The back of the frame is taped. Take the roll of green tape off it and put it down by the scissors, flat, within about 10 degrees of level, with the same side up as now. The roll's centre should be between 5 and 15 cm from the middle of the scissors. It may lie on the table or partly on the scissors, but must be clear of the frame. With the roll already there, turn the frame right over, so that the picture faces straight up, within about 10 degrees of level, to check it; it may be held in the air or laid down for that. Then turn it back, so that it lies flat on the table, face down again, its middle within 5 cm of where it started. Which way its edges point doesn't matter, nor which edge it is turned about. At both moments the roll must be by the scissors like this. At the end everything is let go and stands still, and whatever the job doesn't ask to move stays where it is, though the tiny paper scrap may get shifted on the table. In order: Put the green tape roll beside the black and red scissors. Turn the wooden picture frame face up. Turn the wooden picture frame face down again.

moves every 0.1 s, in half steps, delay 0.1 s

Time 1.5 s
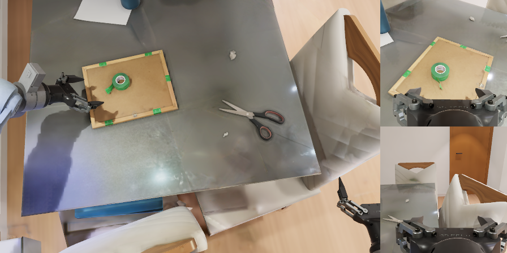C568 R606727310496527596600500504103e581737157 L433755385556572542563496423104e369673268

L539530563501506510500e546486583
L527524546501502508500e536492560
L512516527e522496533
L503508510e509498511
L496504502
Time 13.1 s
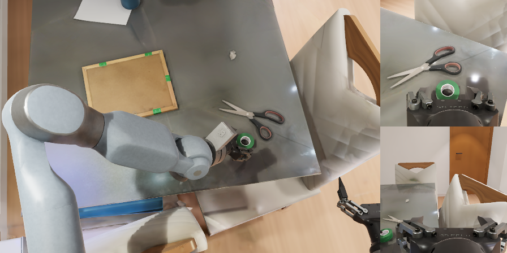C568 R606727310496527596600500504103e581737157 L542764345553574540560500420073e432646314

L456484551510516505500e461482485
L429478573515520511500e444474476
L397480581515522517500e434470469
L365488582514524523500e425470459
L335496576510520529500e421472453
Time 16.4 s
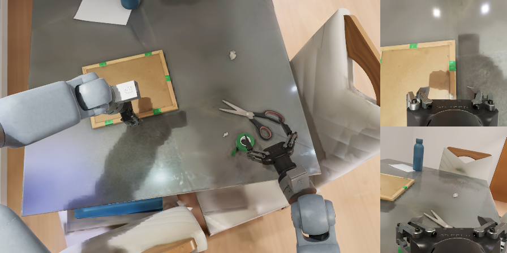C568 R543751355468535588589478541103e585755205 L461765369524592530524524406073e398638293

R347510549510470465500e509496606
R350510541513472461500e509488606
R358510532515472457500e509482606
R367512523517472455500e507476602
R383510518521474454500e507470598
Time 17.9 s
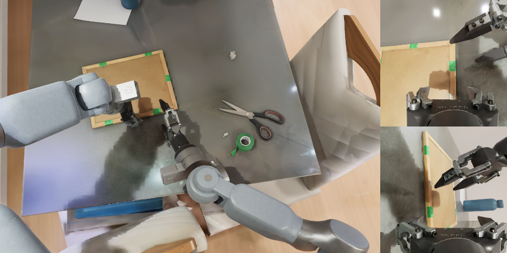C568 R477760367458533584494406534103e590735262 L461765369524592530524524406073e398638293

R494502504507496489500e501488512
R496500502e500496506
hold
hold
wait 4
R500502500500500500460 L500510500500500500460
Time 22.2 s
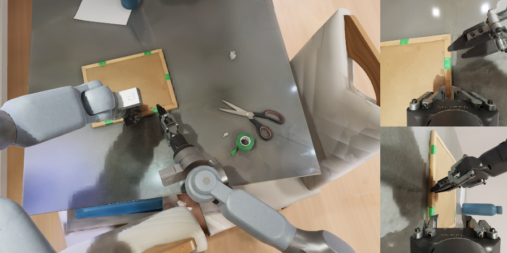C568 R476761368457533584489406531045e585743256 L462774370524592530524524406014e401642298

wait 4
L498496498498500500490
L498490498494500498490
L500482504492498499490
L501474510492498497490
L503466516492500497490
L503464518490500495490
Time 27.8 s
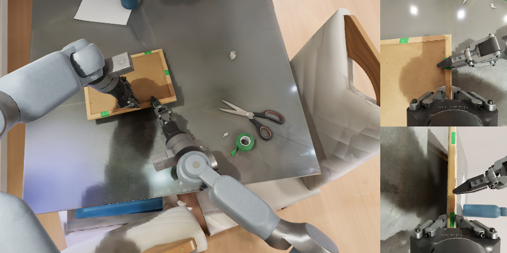C568 R471765379458533585489406531016e574744260 L461762371530595506524499403013e406637299

L500420500500500500520
R502504502 L502434504502500500517
R502504502 L498480500500500500505
R502504502 L497506492
R502504502 L498504494
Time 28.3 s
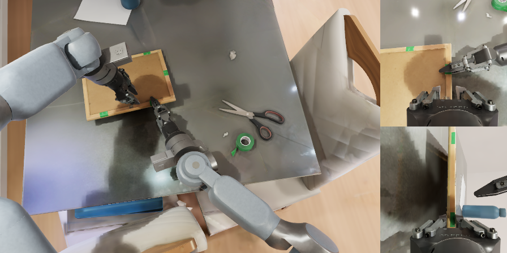C568 R470764379457532585489405530016e574744260 L462752371530595507524499403031e406634296

L496502496
L496502498
hold
hold
hold
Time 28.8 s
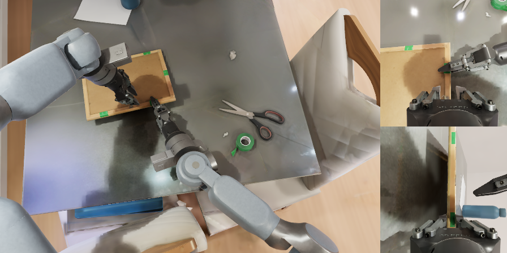C568 R470764379457532585489405530016e574744260 L461752371530595506524499403031e404635296

L500504494e492504497
L503508482497498492500e473516492
L512514467495496484500e449534484
L515516453492492476500e426554473
L518512445492492470500e411570458
L512504443492490469500e404582443
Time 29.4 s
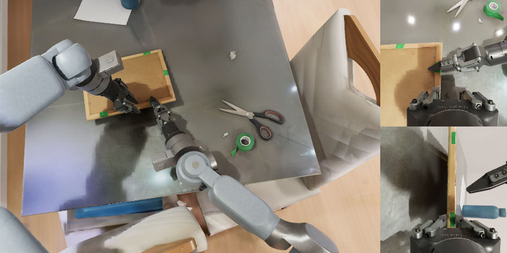C568 R470764379457532585489405530016e574744260 L463755363544590504529491405031e391645289

L508492443494488466500e403590427
L500480448500486466500e407594408
L489472453504484468500e416596394
L477466460506482470500e430592385
L464460466508480473500e445584380
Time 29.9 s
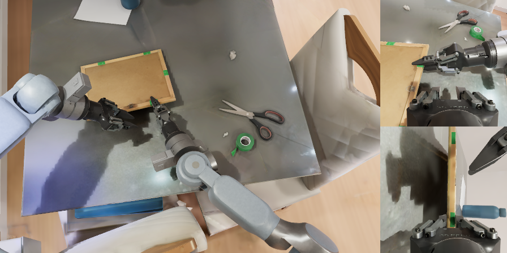C568 R470764379457532585489405530016e574744260 L459750351566574513538481409031e370667266

L456462471509480479500e462572382
L454464475509482485500e476560391
L454472477507484489500e485546407
L467474484508488493500e493534428
L479482489506492498500e497518458
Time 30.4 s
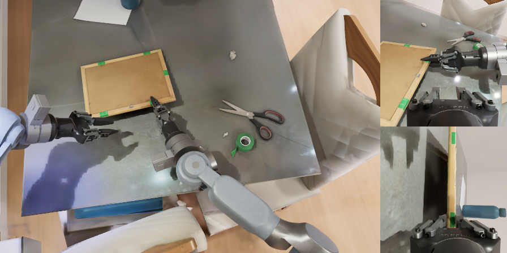C568 R470764379457532585489405530016e574744260 L447743346571564529550482415031e362682242

L496492494e499506484
hold
hold
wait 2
R500474506499504516490
R501450510498508532490
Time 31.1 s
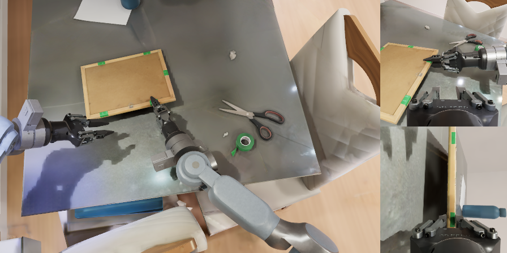C568 R470764379457532585491405531016e574745259 L446742345571563530551483416031e362683238

R501442512497510540490
R495444510497508540490
R497446510497510540490
R499448510495510540490
R503450510495510540490e485510489
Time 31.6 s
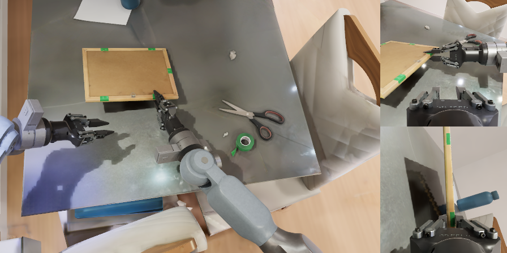C568 R473757382457525587526412539016e569750253 L446742345571563530551483416031e362683238

R507452512495510540490e491506493
R509456511495510538490
R513458511495512538490
R515460511493512539490
R517462511493512541490e491504493
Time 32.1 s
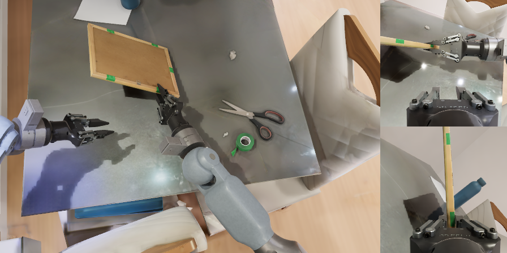C568 R476751384458519589557429542016e564753249 L446742345571563530551483416031e362683238

R519464513495512540490e500502498
R519470511495510536490
R523472512495512536490
R525474512493512539490e493504490
R527478510493512539490e504502496
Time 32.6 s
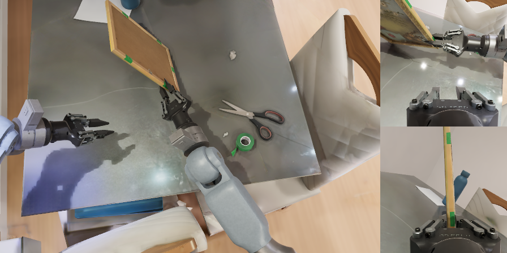C568 R481748387461513591581458541016e561755245 L446742345571563530551483416031e362683238

R529478512495512536490
R531482510495512538490
R533486510495512538490e497504492
R533490510493514539490e510500497
R531490510494512534490
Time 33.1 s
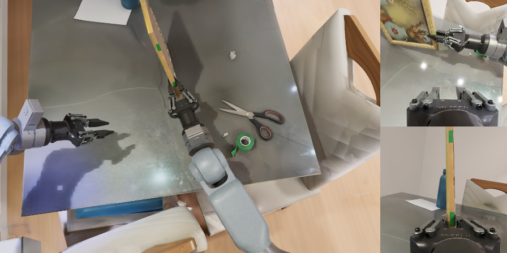C568 R488748389466509594593490534015e560757242 L446742345571563530551483416031e362683238

R529486508495510536490
R533488508495512538490
R532490506495512538490e508500495
R532492506495512538490e520498503
R535494508495510536490
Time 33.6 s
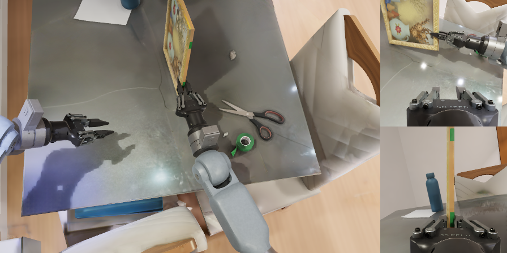C568 R494750390471506596594522527015e559758239 L446742345571563530551483416031e362683238

R532494506495510538490
R532496506495510538490e504502494
R530498506495510538490e514498501
R532500506497510536490
R530502504497510536490
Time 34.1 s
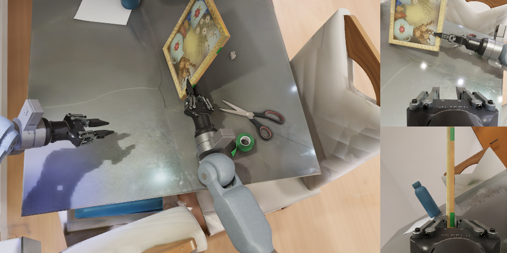C568 R501754391475505597582554518015e560758238 L446742345571563530551483416031e362683238

R530506504495510538490e506500496
R528506504495508538490e516498503
R528504506496508534490
R526504506497508536490
R524492504495508540490e506500500
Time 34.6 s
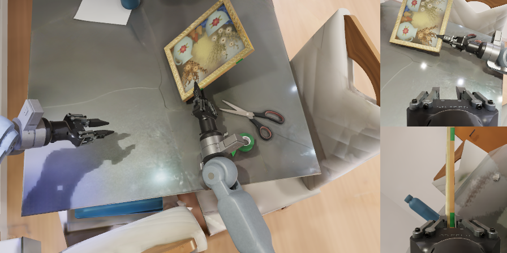C568 R508761391480504598557581509015e560759235 L446742345571563530551483416031e362683238

R522480504495506540490e518496505
R520460505496504534490
R518448505499506536490
R514440505499506540490e506498506
R508444505497504540490e515496511
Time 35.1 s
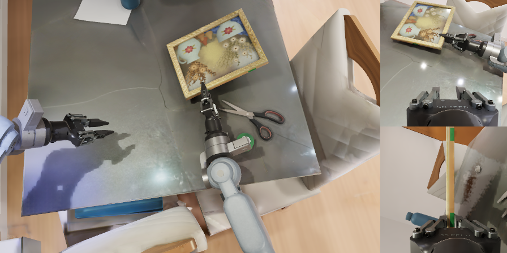C568 R512760390482506598525597499015e560759234 L446742345571563530551483416031e362683238

R509442507499502536490
R508440505499502538490
R504452504502502524490e504498506
R502466502504502506490e515496511
R502470504
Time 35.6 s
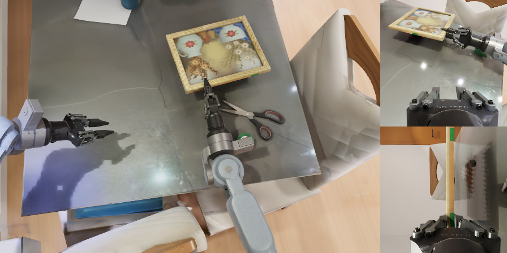C568 R513755391482506598502600495015e561759234 L446742345571563530551483416031e362683238

R502470504
R502470504
R502470504
R502476504
R500486502
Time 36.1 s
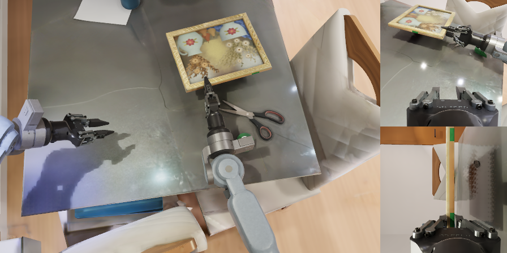C568 R513753391482504598503600496015e562759235 L446742345571563530551483416031e362683238

R500494502
hold
hold
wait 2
R498510498503500484490
R496520498506500470490
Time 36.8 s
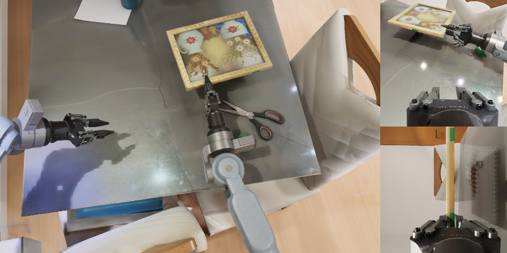C568 R513751391483503598507600498015e564758236 L446742345571563530551483416031e362683238

R492530499505498462490e554482526
R494532500505498462490e560478532
R494528500507498459490
R490528501507498461490
R490526499505498462490
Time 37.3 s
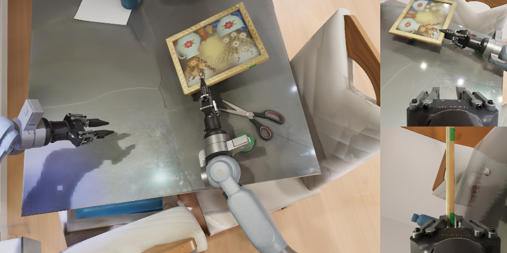C568 R510757391481502598540592505015e573754242 L446742345571563530551483416031e362683238

R492518501507498461490e536476532
R490500501507498461490e541470537
R488488503507498459490
R484474501509496461490
R480472499509494463490
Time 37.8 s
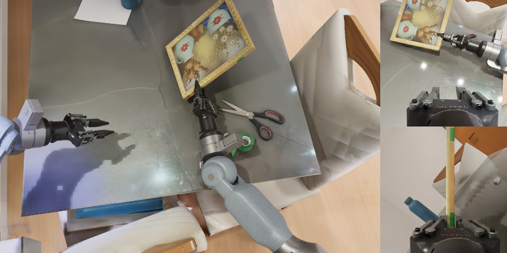C568 R506756391480503598569572512015e579749249 L446742345571563530551483416031e362683238

R482476499507494463490
R482478499507496461490
R482476499509496463490e525466536
R478478500509494463490e523466536
R480484499509494461490
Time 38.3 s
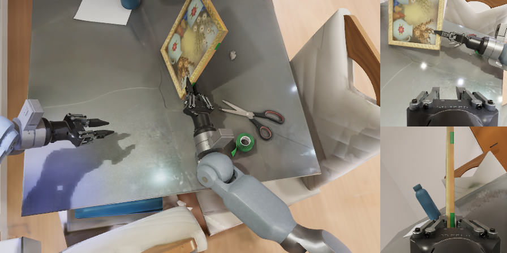C568 R499750391475504597588543521015e584742257 L446742345571563530551483416031e362683238

R480486499507494463490
R480490497507494463490
R482494499507494463490
R482496497507494463490
R482498497509494463490
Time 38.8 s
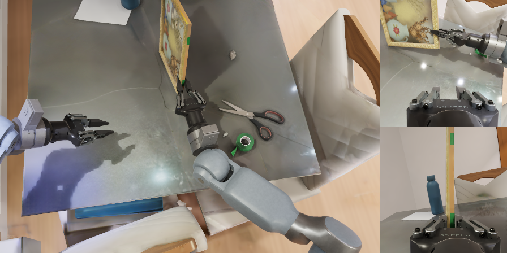C568 R492746390470506595595510530015e586735264 L446742345571563530551483416031e362683238

R482500497509492463490
R482500497509492463490
R484500497509494463490
R484502495509494463490
R484504495507492463490
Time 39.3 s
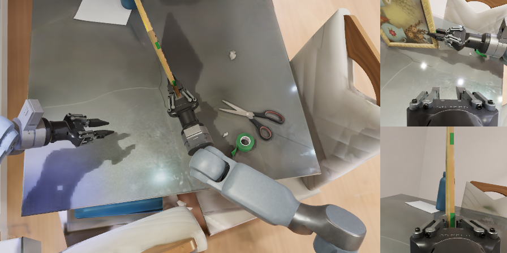C568 R485745388464508593590476537015e587728271 L446742345571563530551483416031e362683238

R482506495507492463490
R484510495509492463490
R484512495509492463490
R484514495510492465490
R485514493510492465490
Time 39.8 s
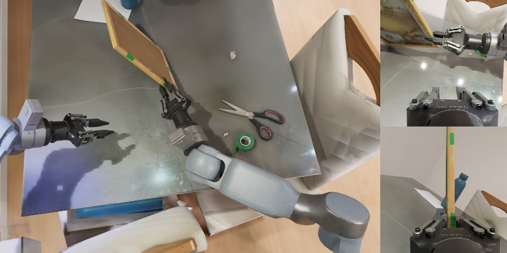C568 R478746386459513590573445541015e588720277 L446742345571563530551483416031e362683238

R487518493509492463490
R488518495511492463490
R490520495512492465490
R492520495510492465490
R494522494510492465490
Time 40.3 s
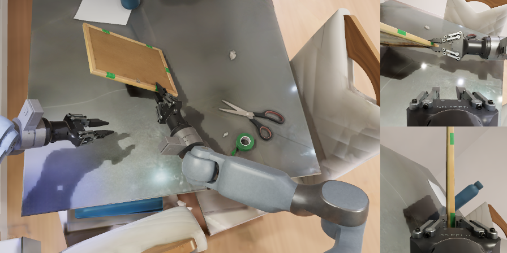C568 R473750383456519588547421540015e586712283 L446742345571563530551483416031e362683238

R496524494511492463490
R496526496511492463490
R498524498510492465490
R502524498510492467490
R504522500508494473490
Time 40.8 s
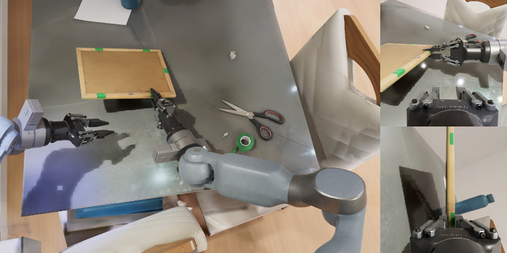C568 R470755380455525586515408535015e583703288 L446742345571563530551483416031e362683238

R504520502506496477490
R506512504505500488490
R508512503505500488490
R508516503505498484490
R506516504505496480490
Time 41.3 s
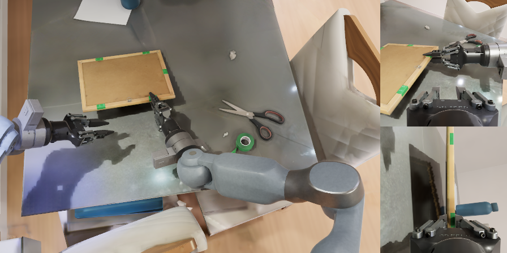C568 R469759379456528585499405531015e580698290 L446742345571563530551483416031e362683238

R508514503505498484490
R508510503503500492490e500504500
R508506505e504510496
R511504507
R513504507
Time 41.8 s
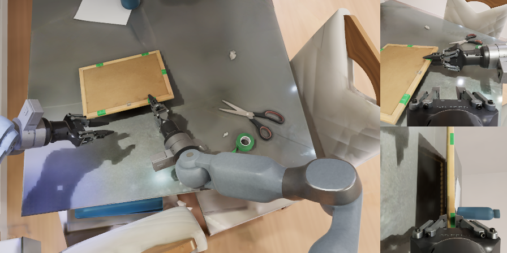C568 R469760379456529585491405528015e579696291 L446742345571563530551483416031e362683238

R511504507
R509502507
R506502506
R504502502
hold
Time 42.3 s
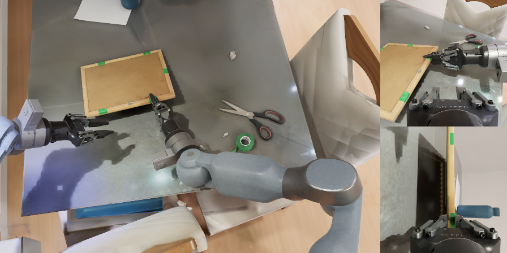C568 R470760380457529585492404528015e579696291 L446742345571563530551483416031e362683238

hold
hold
R500508502494500494530
R498516502487498487530
R494510504489496483525
R490506507491496483508
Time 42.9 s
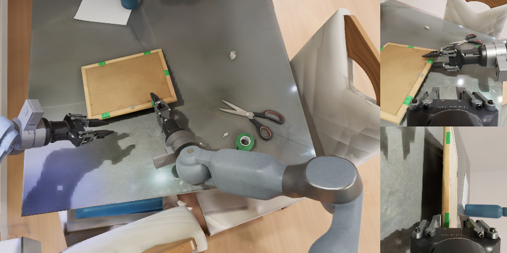C568 R471764380459539582485408535042e577692293 L446742345571563530551483416031e362683238

R492516503483498485500
R494522500477500486500
R494522502475498486500
R494520502475498486500e475476510
R504508496487500493500e498494502
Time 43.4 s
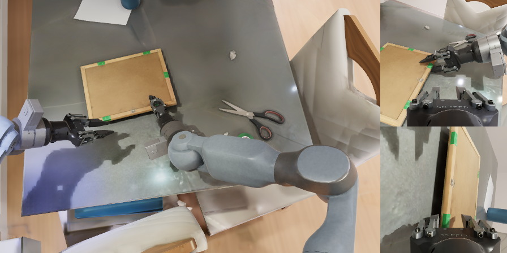C568 R470772379465561571472421555044e573685295 L446742345571563530551483416031e362683238

R507494483
R512498469
R509498463
R513482457
R517464453
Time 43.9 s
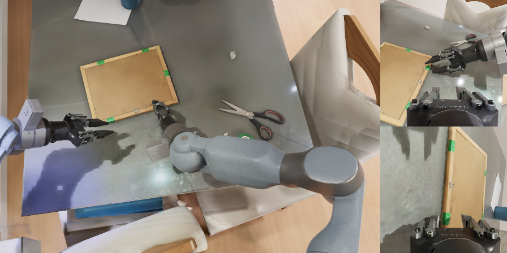C568 R473771374466562571473421555044e576682295 L446742345571563530551483416031e362683238

R517428451
R516406447
R508432467
R503480486
R501508492
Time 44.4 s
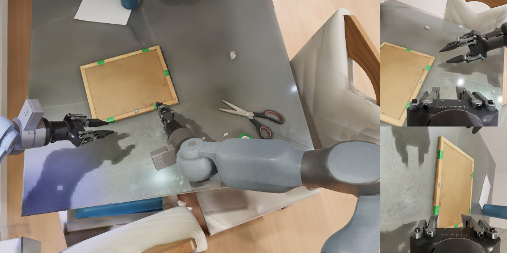C568 R477755365465561571473421555044e581666293 L446742345571563530551483416031e362683238

R500504496
R500504496
R500502496
R500502496
hold
hold
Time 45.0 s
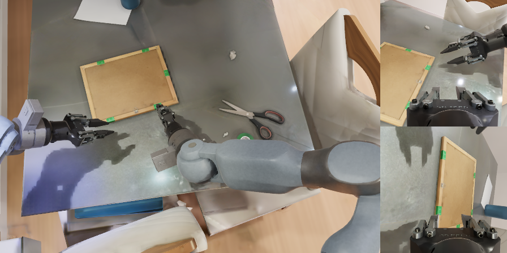C568 R477756365465561571472421555044e581666293 L446742345571563530551483416031e362683238

hold
hold
hold
hold
hold
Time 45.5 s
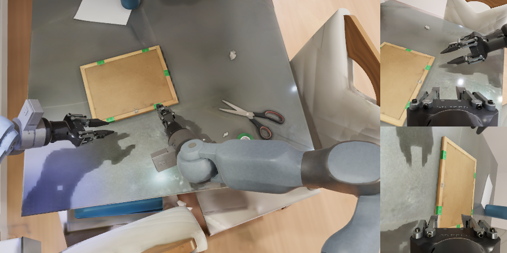C568 R477756364465561571472421555044e581666293 L446742345571563530551483416031e362683238

hold
hold
hold
hold
hold
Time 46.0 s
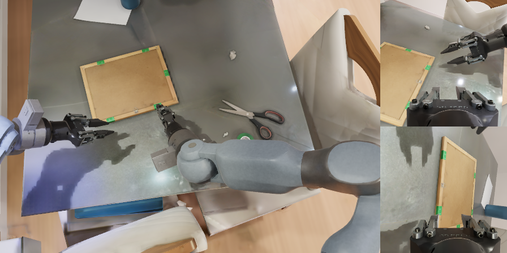C568 R477756364465561571472421555044e581666293 L446742345571563530551483416031e362683238

done
